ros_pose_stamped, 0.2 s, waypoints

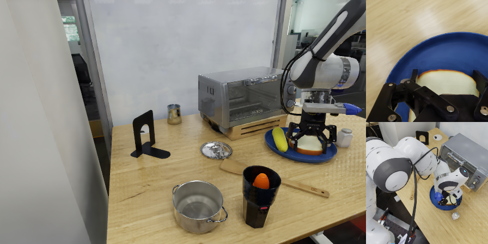R 419 -184 11, -19 29 -94, 85 52 -1, 88. Camera 304 548 417, 66 -63 -42, -70 -72 -3
pose: {position: {x: 0.4195, y: -0.1839, z: 0.0106}, orientation: {x: -0.483, y: -0.858, z: -0.083, w: 0.155}}
gripper: {position: 0.0884}

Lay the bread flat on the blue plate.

pose: {position: {x: 0.4133, y: -0.1769, z: 0.0075}, orientation: {x: -0.485, y: -0.856, z: -0.085, w: 0.157}}
